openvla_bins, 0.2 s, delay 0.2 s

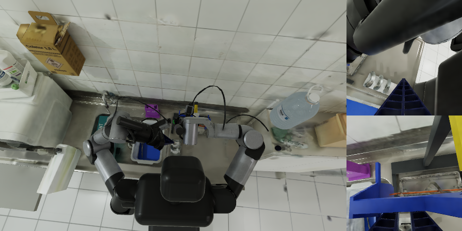R 65 36 1063, -5 -18 98, 97 23 9, 18. L -4 132 853, 78 29 56, 22 71 -67, 0. Camera 1326, 1 -37 -93

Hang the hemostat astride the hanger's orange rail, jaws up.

127 128 128 128 128 128 44 128 128 128 128 128 128 0
